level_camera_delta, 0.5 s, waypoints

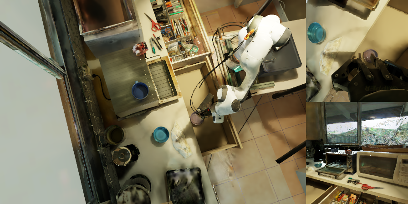R 339 1433 182, -39 92 -1, 63 27 73, 37. Camera 1773, 0 98 18, 100 0 0

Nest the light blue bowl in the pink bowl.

R295506423497458498499
